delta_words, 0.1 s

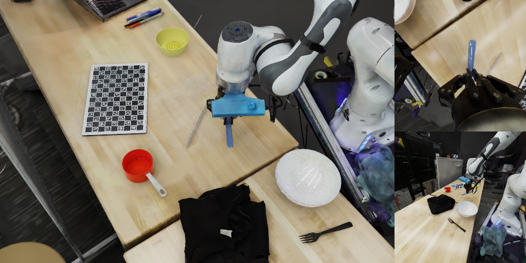R 93 959 705, 1 100 0, -100 1 -4, 15. Camera 1030, 0 82 57, 100 0 0

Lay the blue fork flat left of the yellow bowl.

R near 1 tipaway 0 close 15
